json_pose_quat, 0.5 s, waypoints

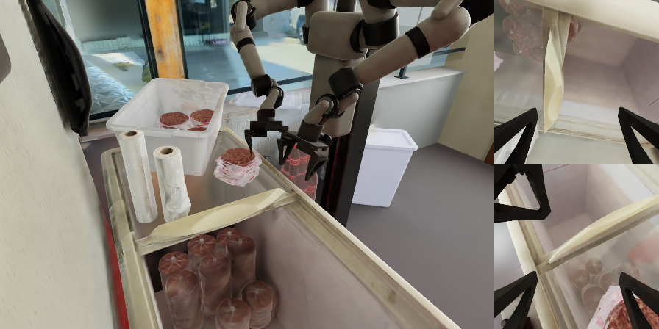R 380 115 124, 34 64 -70, 88 -48 -1, 90. L 369 249 131, 33 0 -94, -24 97 -8, 89. Base. Camera 793 781 538, -40 -76 -51, -89 46 0
{"right": {"position": [0.380, 0.115, 0.124], "rotation": [0.204, -0.792, -0.470, -0.332], "gripper": 0.090}, "left": {"position": [0.369, 0.249, 0.131], "rotation": [0.167, -0.127, 0.978, -0.019], "gripper": 0.089}, "base": [0.000, 0.000, 0.000]}

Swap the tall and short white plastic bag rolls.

{"right": {"rotation": [0.204, -0.792, -0.471, -0.332], "gripper": 0.089}, "left": {"rotation": [0.167, -0.127, 0.978, -0.020], "gripper": 0.090}, "base": [0.002, 0.023, 0.000]}
